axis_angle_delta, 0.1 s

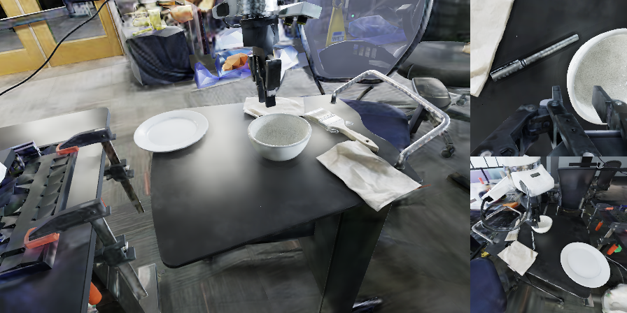R 548 99 98, -1 -21 -98, -4 -98 21, 38. Camera 334 -423 388, 19 76 -62, 95 -30 -9

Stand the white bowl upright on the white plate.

position: 0.0 0.0 -0.2; rotation: -0.26 0.81 0.52 0.4; gripper: 3.9
